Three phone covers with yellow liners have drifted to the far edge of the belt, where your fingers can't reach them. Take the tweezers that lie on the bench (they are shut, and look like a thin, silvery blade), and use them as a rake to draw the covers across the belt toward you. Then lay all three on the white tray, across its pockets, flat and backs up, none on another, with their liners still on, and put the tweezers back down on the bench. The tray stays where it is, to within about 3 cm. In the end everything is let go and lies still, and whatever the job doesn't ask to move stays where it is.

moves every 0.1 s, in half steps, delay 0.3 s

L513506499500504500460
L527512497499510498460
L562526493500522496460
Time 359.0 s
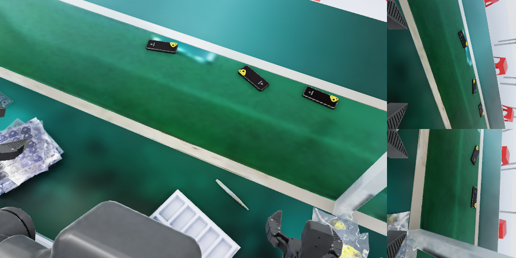C559 R567714315525557578595501468108e544695187 L401683361561558554566501425108e364688259

L587536490499530494460
L612548486497538493460
L626554485499544492467
L634556483498548490481
L634556483496546491493
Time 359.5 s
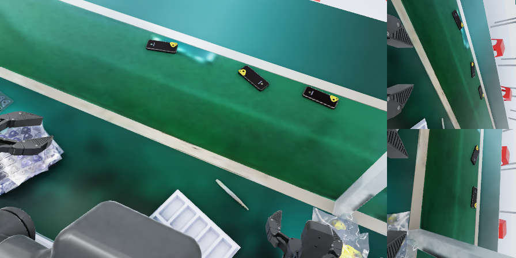C559 R567714315525557578595501468108e544695187 L419689359573556540549499413047e365689262

L633556484499546492500
L632556482499548492500
L632558482496546491500
L633558484497546493500
L633556484499546492500
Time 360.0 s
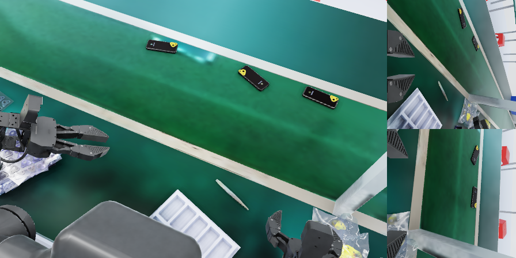C559 R567714315525557578595501468108e544695187 L453703355586550505508497400029e366691279

L631554485499546492500
L633556484499548492500
L633552486499548492500
L633552486499546492500
L633550490499544492500
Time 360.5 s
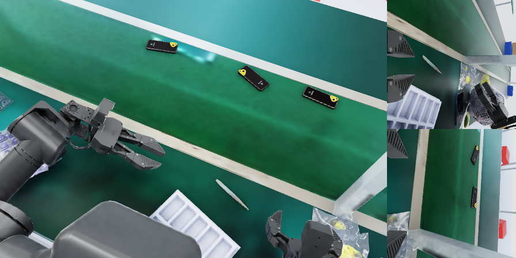C559 R567714315525557578595501468108e544695187 L486718351584543468466497406029e381695305

L612544493499536494500
L590534496500530496500
L555524500499518498500
L533512501500510500500e547470532
L510508502e514480522
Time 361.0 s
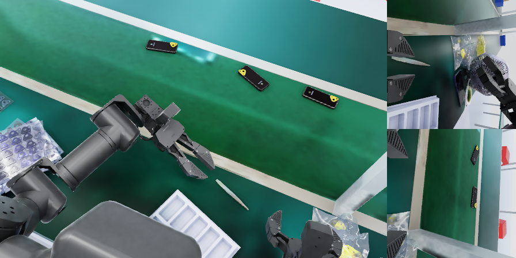C559 R567714315525557578595501468108e544695187 L516730347570538439434500425029e414698323

L501506502
hold
hold
hold
L504510494
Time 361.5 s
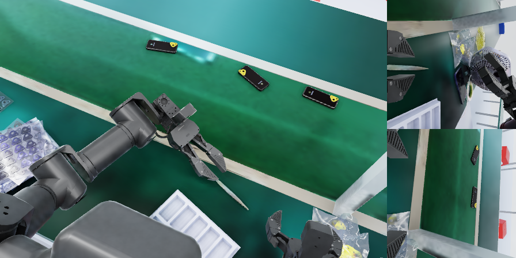C559 R567714315525557578595501468108e544695187 L520731347567537436431500428029e425694328

L509520490
L511532484
L510540483
L504534489e511494504
L500524496e507490510
L498516501
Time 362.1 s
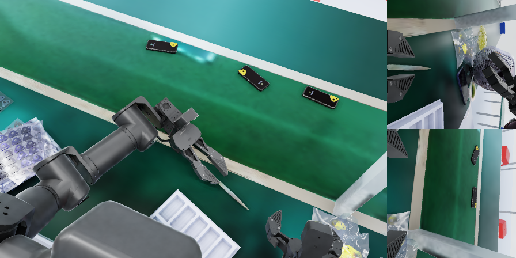C559 R567714315525557578595501468108e544695187 L522737345567538436431501428029e427694328

L500510500
L502506499498500501471
L499506498498500501471
L499506498501500502481
L499506498501500502492
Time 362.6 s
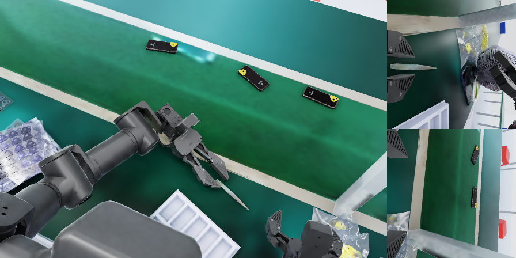C559 R567714315525557578595501468108e544695187 L522740345567537436431501428019e429693328

L499506498499500503492
L497506499499498503492
L497506499
L497506497
L497492499
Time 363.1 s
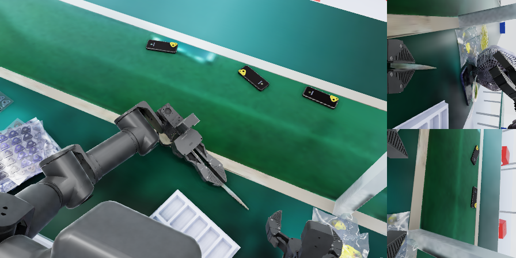C559 R567714315525557578595501468108e544695187 L522740345567537436431500428009e429693328

L497480499
L486462519507496501492
L477446538512492502492
L459446570522484506492e416478523
L448452590527478508492e412470523
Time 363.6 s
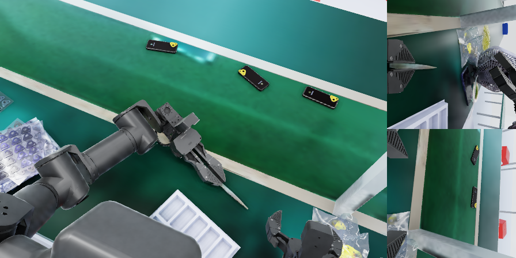C559 R567714315525557578595501468108e544695187 L521738346567540437432499427009e422692329

L439456596531478511492
L444454596533478510492
L444456596533476512492
L445456596532476512492
L448458592531478511492
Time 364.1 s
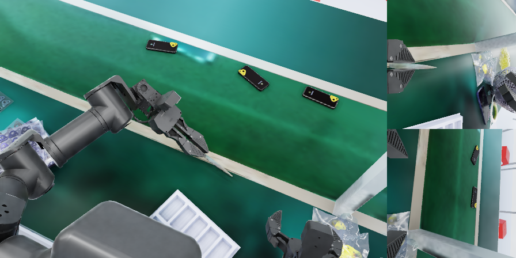C559 R567714315525557578595501468108e544695187 L506729369572559463447512416009e404687333

L451460593533476510492e465482500
L453464592533476510492e472486497
L455466587531476511492
L454472590532476512492
L459470587531478511492
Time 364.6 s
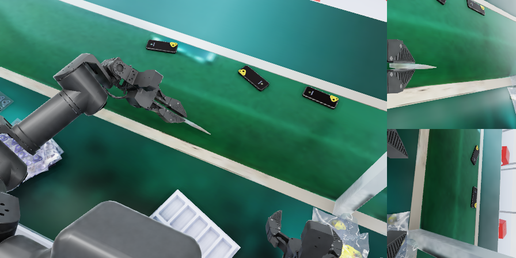C559 R567714315525557578595501468108e544695187 L491722395568574499464532412009e392680334

L462474588531476511492
L462478588532476512492
L467482584532478512492
L468484586531476511492
L470488587529476511492
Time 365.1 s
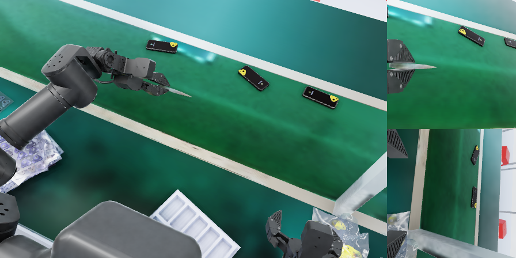C559 R567714315525557578595501468108e544695187 L478718420553577536479553418009e388677335

L471492589529478511492
L474494590529478511492e541514509
L472498591529476511492e550516509
L483500586526478509492
L484502583523480508492
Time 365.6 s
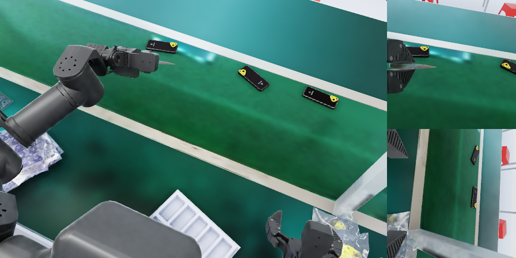C559 R567714315525557578595501468108e544695187 L468717445532567567487573433009e394677337

L496510576515488504492
L502518571508494503492
L508514564
L510512554
L508502534496498500492
